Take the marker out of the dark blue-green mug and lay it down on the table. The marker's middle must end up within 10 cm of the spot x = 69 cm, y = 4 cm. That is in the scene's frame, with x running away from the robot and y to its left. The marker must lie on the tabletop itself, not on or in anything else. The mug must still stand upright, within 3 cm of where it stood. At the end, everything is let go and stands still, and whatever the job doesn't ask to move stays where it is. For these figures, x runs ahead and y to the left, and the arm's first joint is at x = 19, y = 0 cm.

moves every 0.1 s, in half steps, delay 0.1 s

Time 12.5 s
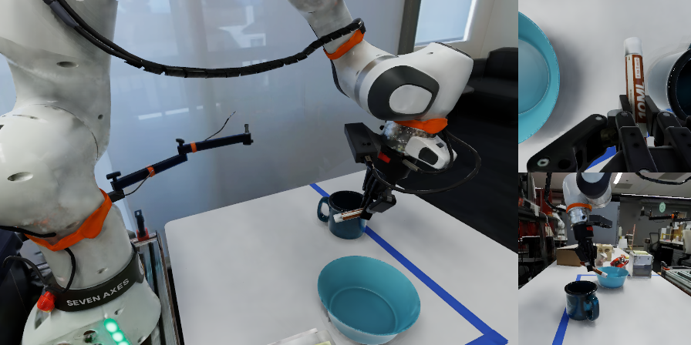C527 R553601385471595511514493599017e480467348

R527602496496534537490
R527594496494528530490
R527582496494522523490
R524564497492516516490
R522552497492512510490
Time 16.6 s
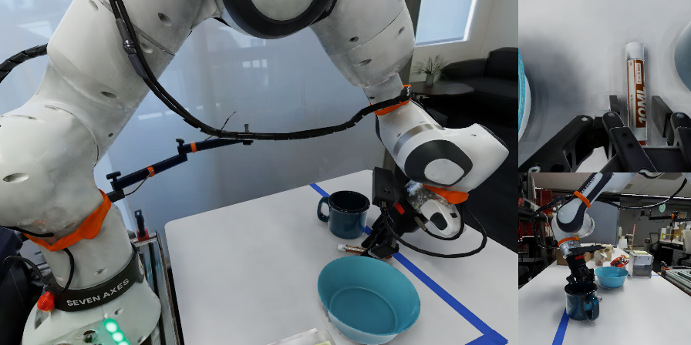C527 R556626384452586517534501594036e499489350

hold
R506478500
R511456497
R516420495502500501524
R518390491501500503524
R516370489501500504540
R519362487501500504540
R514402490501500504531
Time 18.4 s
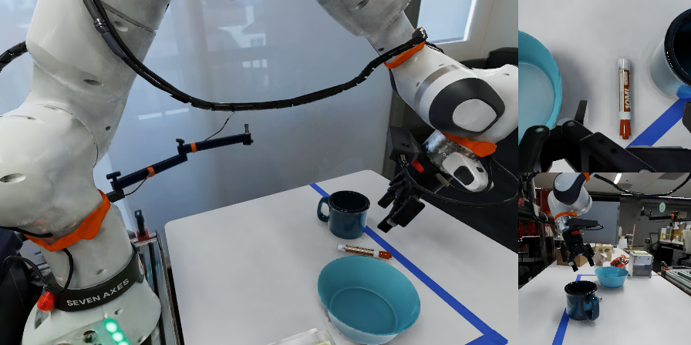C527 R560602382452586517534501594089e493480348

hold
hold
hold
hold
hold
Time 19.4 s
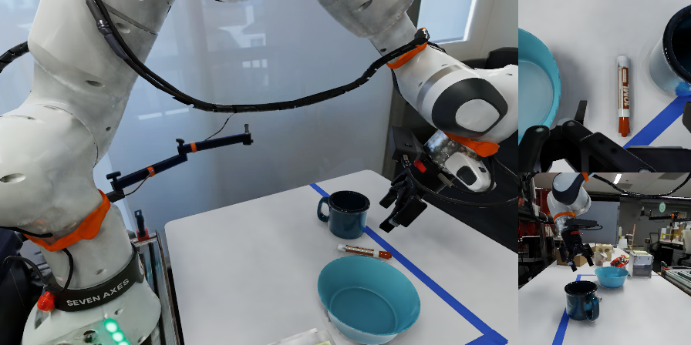C527 R561602382452586517534501594089e494481348

hold
hold
hold
hold
hold
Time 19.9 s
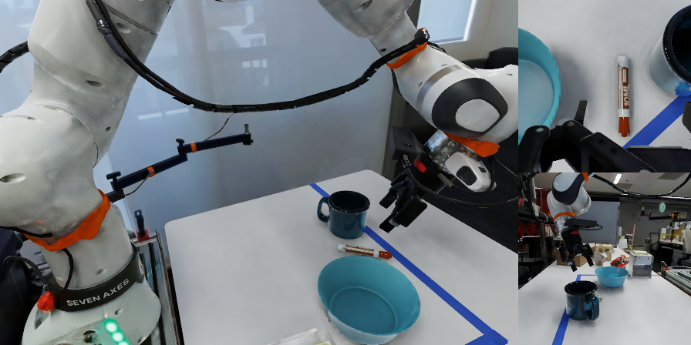C527 R561602382452586517534500594089e494481348

done
